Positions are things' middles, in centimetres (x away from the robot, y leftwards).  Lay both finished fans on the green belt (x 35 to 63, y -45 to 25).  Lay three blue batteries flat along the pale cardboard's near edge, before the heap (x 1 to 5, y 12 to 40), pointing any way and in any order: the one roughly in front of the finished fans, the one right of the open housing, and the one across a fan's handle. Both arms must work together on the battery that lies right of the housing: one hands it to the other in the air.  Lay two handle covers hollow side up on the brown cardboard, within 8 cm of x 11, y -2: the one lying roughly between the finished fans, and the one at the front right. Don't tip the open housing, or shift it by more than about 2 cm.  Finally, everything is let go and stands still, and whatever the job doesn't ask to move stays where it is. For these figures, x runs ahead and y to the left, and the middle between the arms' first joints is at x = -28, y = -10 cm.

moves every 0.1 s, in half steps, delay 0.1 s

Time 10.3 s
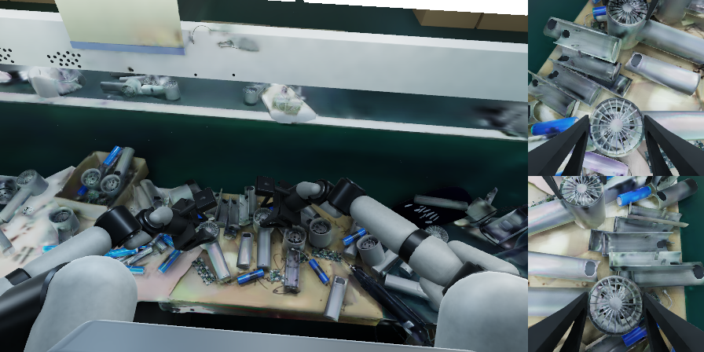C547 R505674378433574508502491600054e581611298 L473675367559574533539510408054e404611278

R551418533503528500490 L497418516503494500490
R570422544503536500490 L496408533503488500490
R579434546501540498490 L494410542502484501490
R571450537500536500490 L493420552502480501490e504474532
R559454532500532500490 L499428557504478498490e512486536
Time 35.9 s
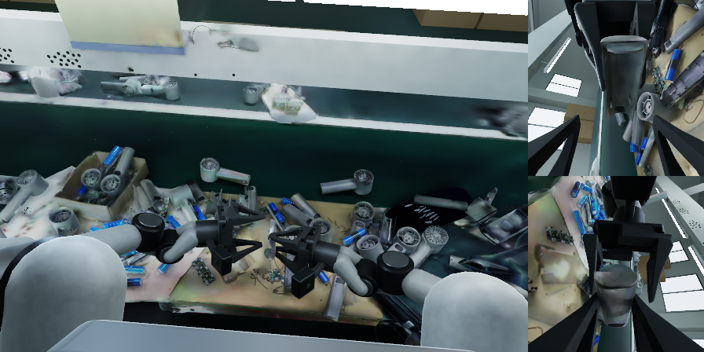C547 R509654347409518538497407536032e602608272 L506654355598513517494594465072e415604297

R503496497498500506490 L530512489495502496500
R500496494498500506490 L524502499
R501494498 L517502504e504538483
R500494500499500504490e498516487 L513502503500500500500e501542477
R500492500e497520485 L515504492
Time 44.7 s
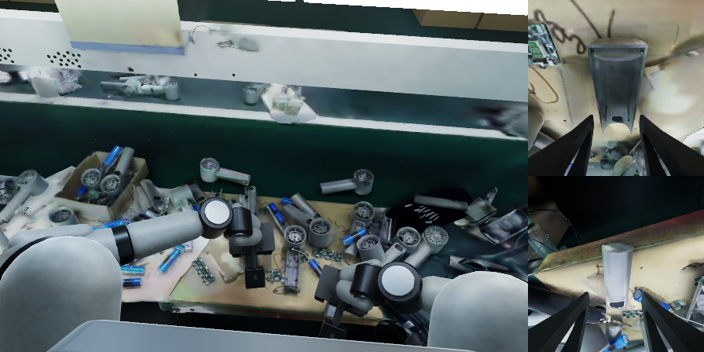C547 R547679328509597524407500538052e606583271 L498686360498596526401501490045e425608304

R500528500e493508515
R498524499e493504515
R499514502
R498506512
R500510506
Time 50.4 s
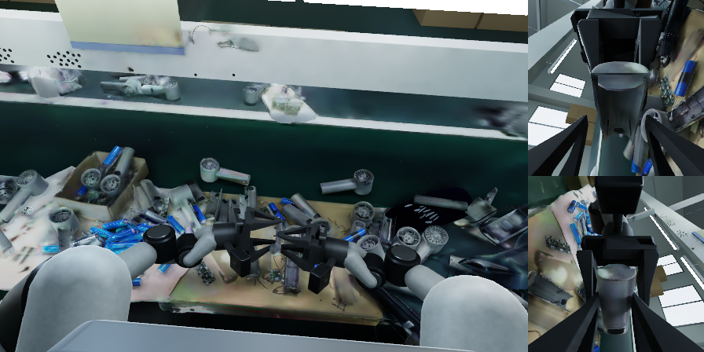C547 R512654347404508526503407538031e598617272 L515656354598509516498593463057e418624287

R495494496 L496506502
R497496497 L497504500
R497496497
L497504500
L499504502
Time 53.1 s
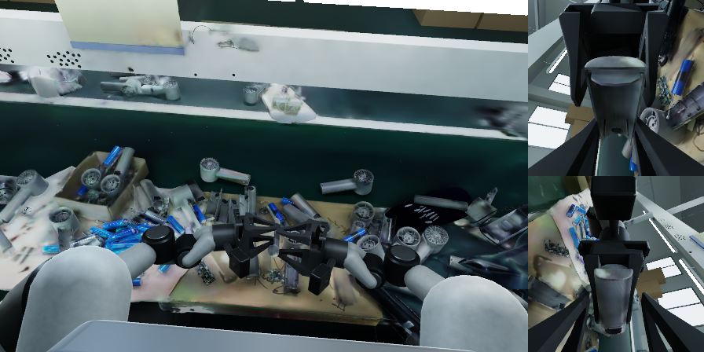C547 R512652346403507524503407537052e598616272 L513657353598510516496593463032e417623286

R555514491513492475500e519484484 L447496497502500525490
R542518494516490469500e514490486 L457498501503498531490
R528518495517488467500 L466500506504498532490
R516526487516486469500 L477504502503500534490
R519520496519486469500 L481504504503500534490
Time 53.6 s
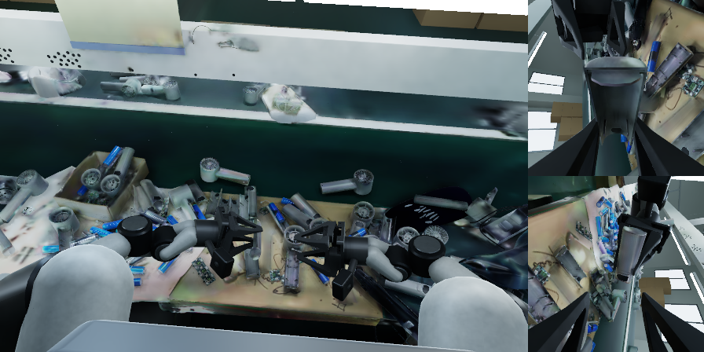C547 R522656344405525519480405524052e602612270 L503658353593533517474590466032e409612285

R521516500520488467500 L481500507503500534490
R518514500518488466500 L482502506503500534490
R520512504518488466500 L482504506503498534490
R522514505521488466500 L482504506504498532490
R522514505521488466500 L482508503503500534490
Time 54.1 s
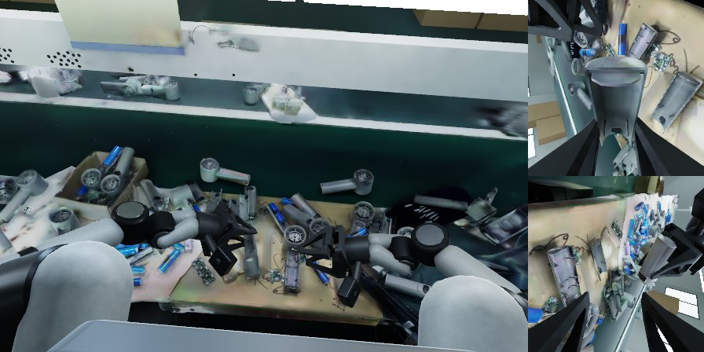C547 R526661343413548514453412506052e604609270 L499660353579559518448579468032e405602286

R520514504520488467500 L481512504504500535490
R520512507520490467500 L482512506504500535490
R520512507520488467500 L482514506504500535490
R520512507520488467500 L482516506506500534490
R522514505520488467500 L485516506506502534490
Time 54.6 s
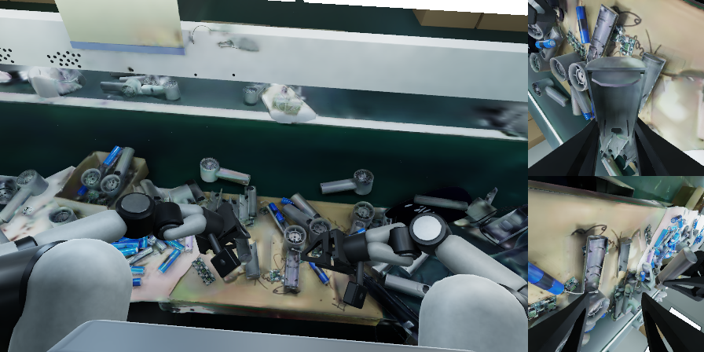C547 R530666343428568515431429486052e605606270 L494665354557580519426560470032e405598287

R520512501520488467500 L485520503503502534490
R521514502520490467500 L488518505504500532490
R520514501520488467500 L489520507504500532490
R520516501520488467500 L489520504504500532490
R517514501519488469500 L490522505504500532490
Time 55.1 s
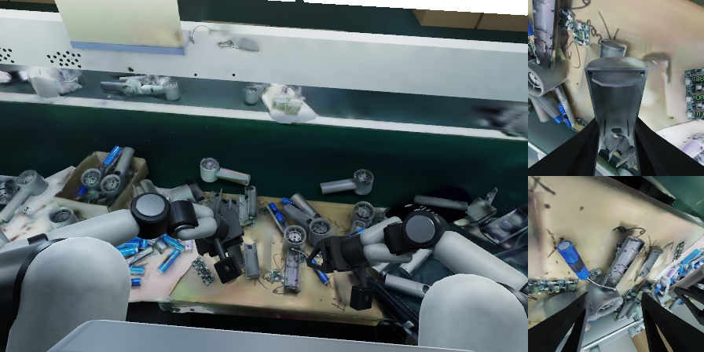C547 R535669343447582521417455467052e606603270 L489672354530593521411535472032e407599290

R518514500519488469500 L488524505506500534490
R521516500520488467500 L490528505504502532490
R521516500518488466500 L488532505504500532490
R514512496508492481500 L492520506503500518490
R507508495505496488500e502482504 L500518506504500508490
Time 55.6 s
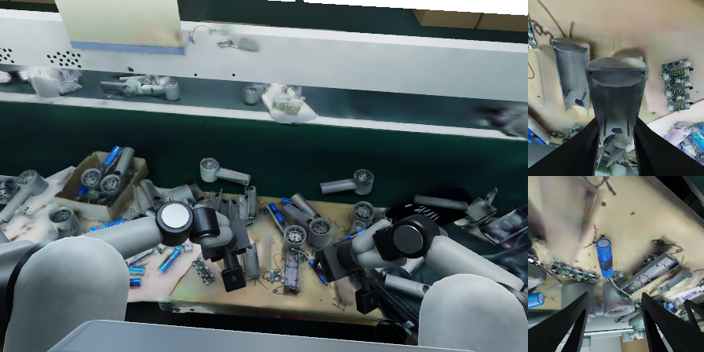C547 R540673344468589531413485454052e606603269 L485679354503597524404510474032e411604293

R506506500506496490500e503480505 L499522504502500507490
R509502505508498491500 L497526503501498508490
R514496514508498491500 L501522498
R510500506506498492500 L500518500500500503490
R505500504505498494500 L498514499500500503490
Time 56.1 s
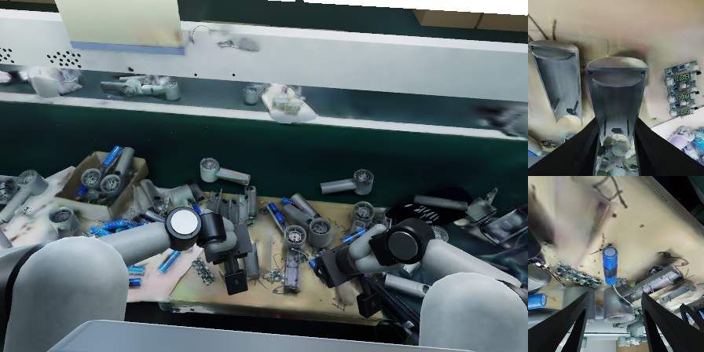C547 R541675343473590533414492450052e606601270 L485683355497597526404504474032e413607294

R501502498504498495500 L501514498500500503490
R503502500502500494500e500482506 L501514498
R504502498502500494500e502478507 L498514499499500504490
R508498506505500494500 L500514497
R514498514507502495500 L501508498
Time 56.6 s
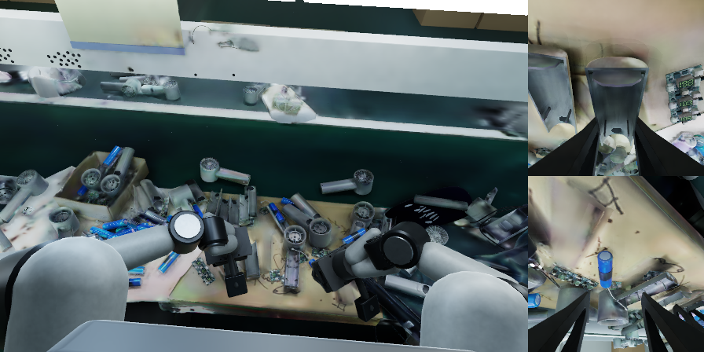C547 R540675342475591534415496448052e606599271 L484686355495596526404502474032e414608294

R509500508 L501504498
R505500504
R504500501
hold
hold
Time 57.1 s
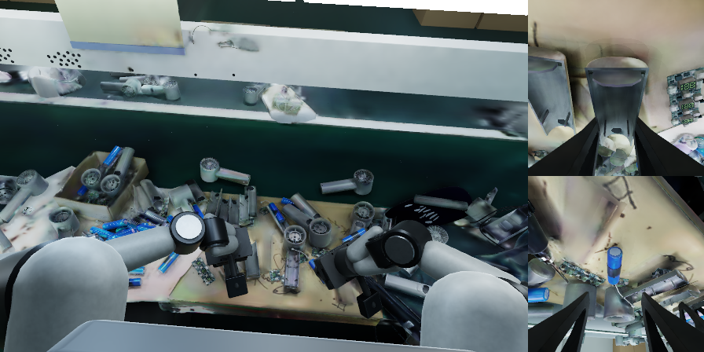C547 R541675343477590536415499448052e606598271 L484687355494596526404501474032e415609295

hold
hold
R500518500500502500481 L501500498500500500515
R502536501498506499481 L501500498500500500515
R503528503498504499487 L500500500500500500514
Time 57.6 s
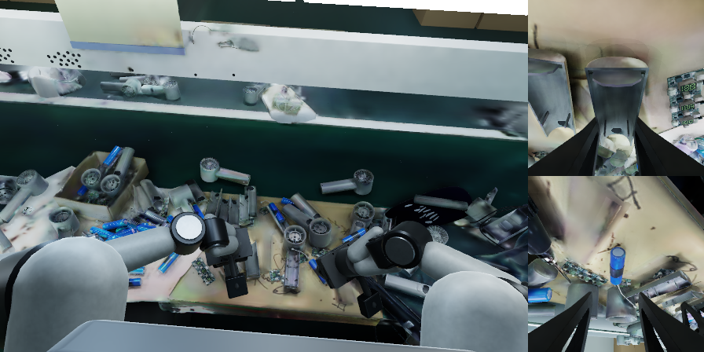C547 R542676344478590537414500449039e606598271 L484687355494596526404501474037e415609295

R495528496
R497524500500502503500
R497530497e495504506
R494526495e496500507
R497518500
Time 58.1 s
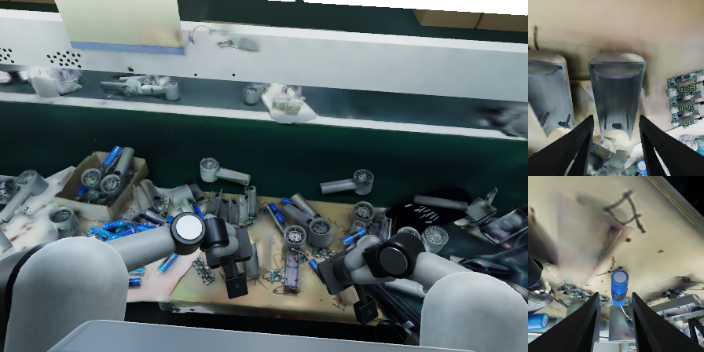C547 R542684342479591536413499452032e605602271 L484687355494597526404501474045e415609294

R500502516
R499506507
R499510504
R497510503
R497510503
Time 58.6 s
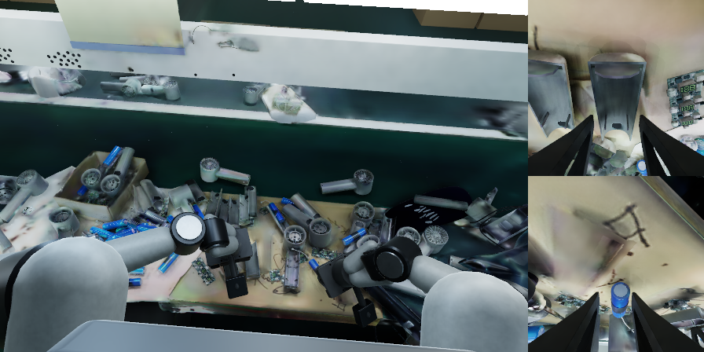C547 R543686343479591537413500451032e604603271 L484687355494597526404501474045e415609294

R496506502
R497504500e498496506
Re498494506
hold
R500500500
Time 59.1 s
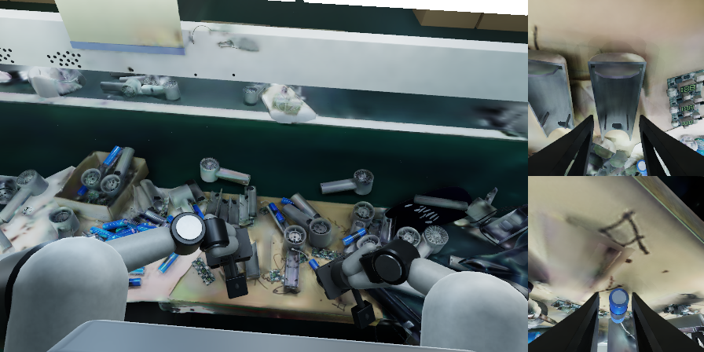C547 R542688343479590537413500451032e604603272 L484687355494597526404501474045e415609294

hold
hold
hold
hold
hold
hold
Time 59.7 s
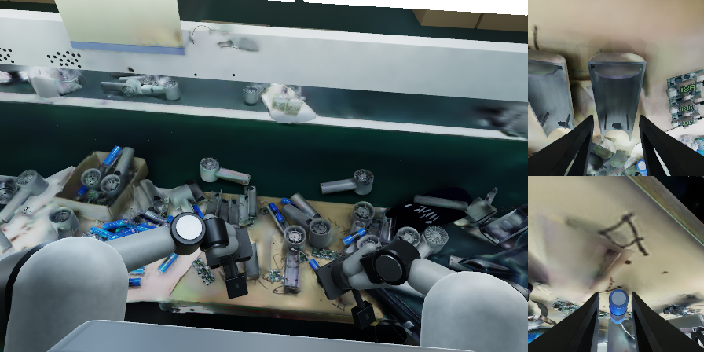C547 R542688343479591537413499451032e604603271 L484687355494597526404501474045e415609294

R502498501501500498468
R502500501501500498468
R497500500500500500481
R496500499500500500484
R498500499500500500484
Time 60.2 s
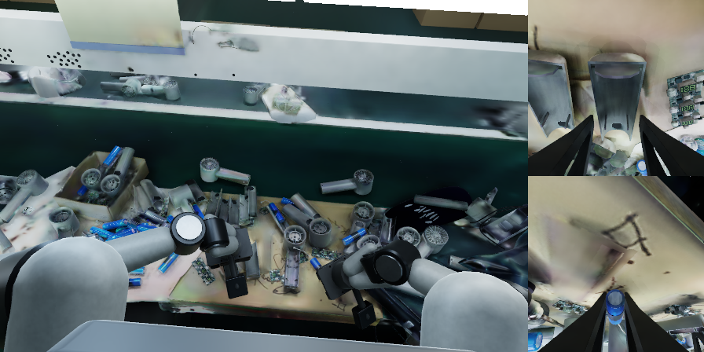C547 R543688343479590537413500451017e604603271 L484687355494597526404501474045e415609295

R498500499500500500484
R497492500 L501480498498498499500
R497482500 L503458500497498497500
R494472500500498500490 L511442496488492487500
R497468500500496497490 L513432503481486482500
R490458505504492495490 L513444500478482479500
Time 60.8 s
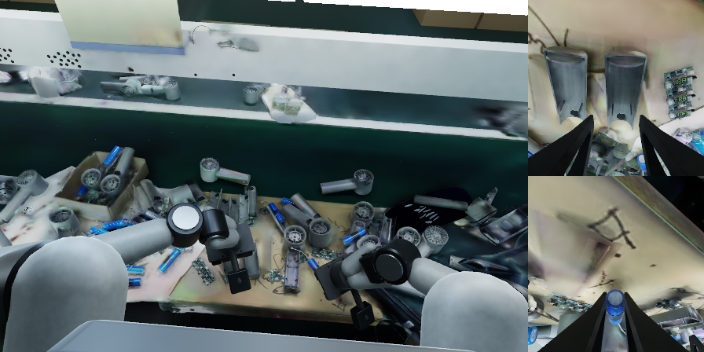C547 R541686342478591536413498451017e605602271 L486680354499598519405505470045e414606295

R482454506504488495490 L518456497475482477500
R472456505505484494490e496472523 L517464496475482477500
R468460504505482494490e492472528 L518466497474482478500
R462462507505480494490 L514470499474480478500
R466462513508480494490 L516470500475480477500
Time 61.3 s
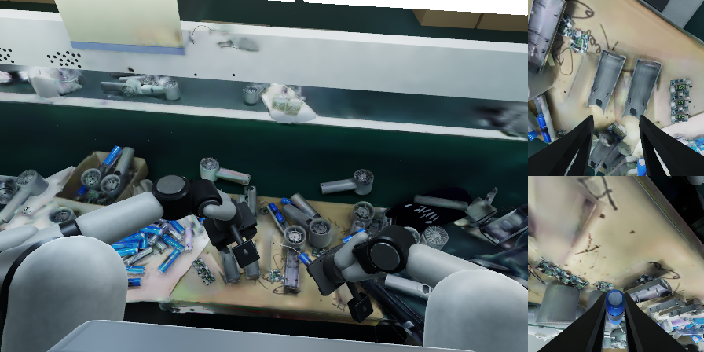C547 R535677342477591536419503441017e604597275 L491669353518598499412516455045e413603297

R459466508507480495490 L518468497475480477500
R459472499504480495490 L518470497474480475500
R461472503505480494490e486478532 L518470497474482475500
R461470503507480495490e484470534 L519472496474482475500
R465468510507482495490 L522472495474480475500
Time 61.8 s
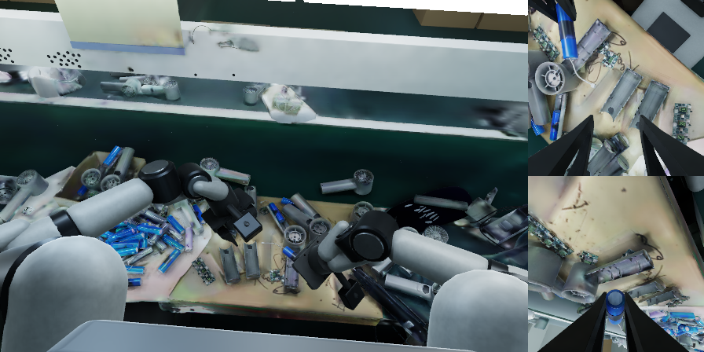C547 R526670341475590535431509428017e601595281 L496661353539591484425521438045e413603297

R472470518508484494490 L522472495472480477500
R472478508505484494490 L529478493474482475500
R475484502504484495490e485470527 L536484491474482475500
R485488503503490497490e489464522 L537504487481486482500
R492486512504496498490 L533514489491492489500
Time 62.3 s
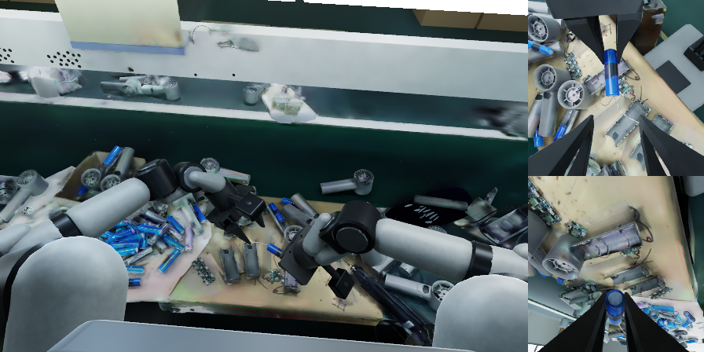C547 R519665342474590535442515420017e598592287 L502656351558577473439519423045e413605297

R497488513 L529516490494496495500
R496496505501498498490 L525514492494496495500
R497498503e494474510 L518514494495496496500
R496496505e492470512 L512514495
R499494507 L511512496
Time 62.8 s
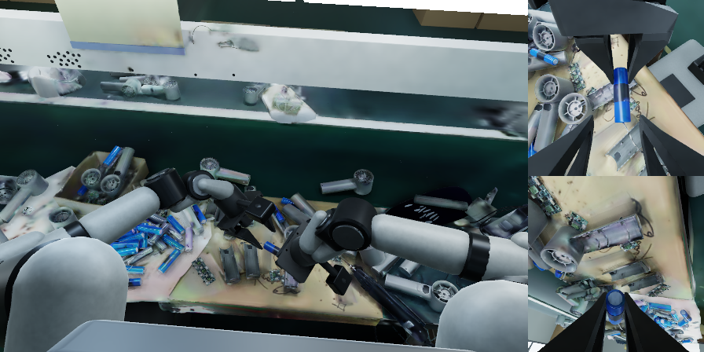C547 R517664342474590535444516419017e597588289 L508658350563572471442519421045e416609297

R498492512 L510510498498496499500
R499498507 L510510498
R500498506e495480506 L508510496497496497500
R500498506500500500490e495476506 L510508498
R500496506 L506506500
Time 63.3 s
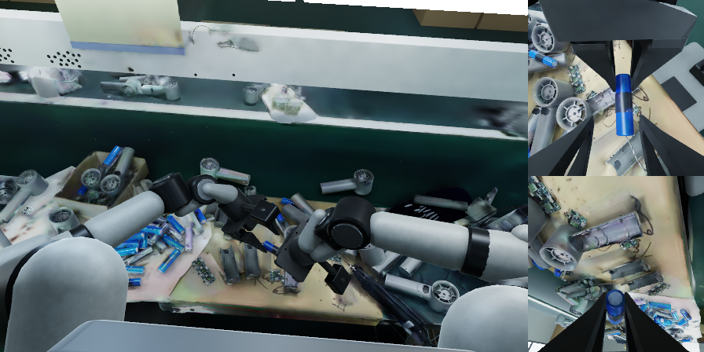C547 R517663343474590536444516419017e596585290 L510660349564571471443518420045e417611297

R499498504 L503504500
hold
hold
hold
hold
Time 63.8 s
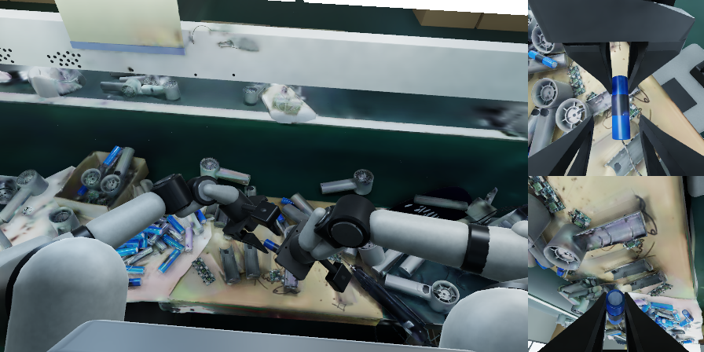C547 R517662344474589537444517419017e596583290 L511660349564571471444518419045e417611297

hold
R498502496
hold
hold
hold
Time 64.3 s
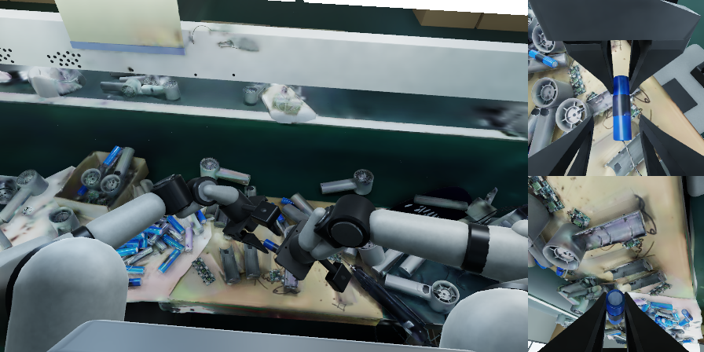C547 R517663344474590536444517419017e596583290 L511660349565571472444518419045e417612297

hold
L498502499
L497506495
L495506493
L497504495
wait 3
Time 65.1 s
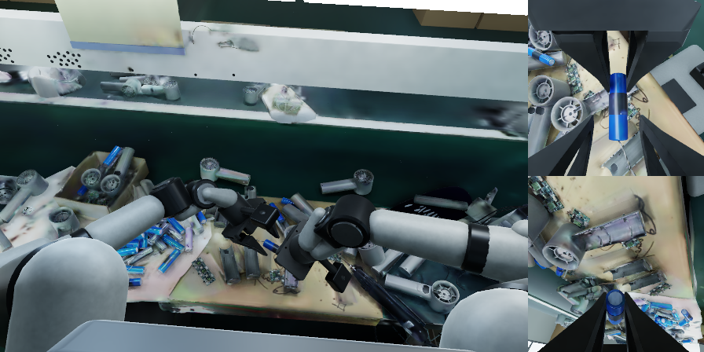C547 R517663343474590536444517419017e596583290 L510662348565571471445517418045e416612296

L501498498501502498460
L500498500501502498460
L500498500501500498468
L500498500500500500483
L499500502500500500483
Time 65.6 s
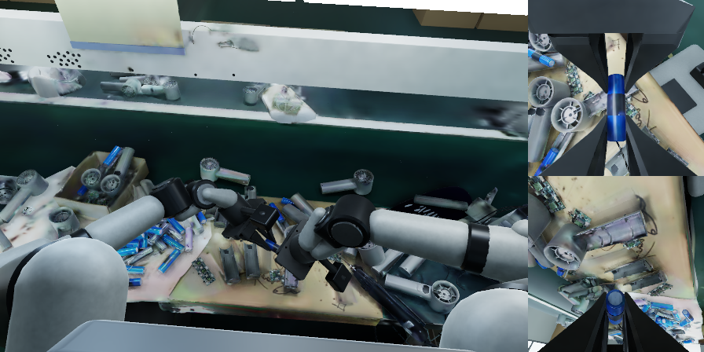C547 R517663344474590536444517419017e596583290 L510662348565571471444518419017e416612296

L499500502500500500483
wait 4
R500500500500498500519
R500500500500498500519
R498500499500500500518
R502500504503500500505
R503500503
hold
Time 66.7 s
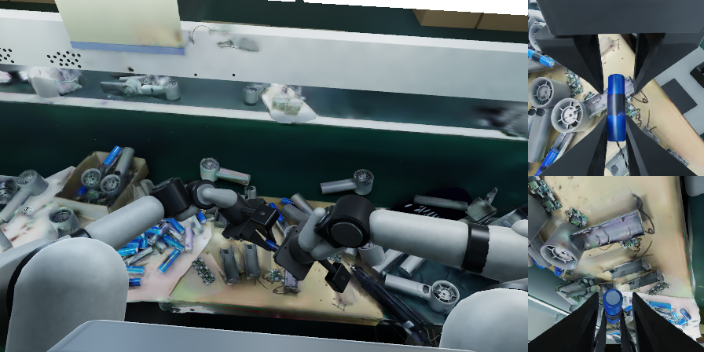C547 R517662343473589536445516418033e596583290 L510662348565571471444518419017e416612296

hold
R512484495498504499500 L486490504500498500490
R520466488 L472478508500496500490
R545458491497516500500 L452480507497484500490
R568460500496526499500 L443486502497476500490
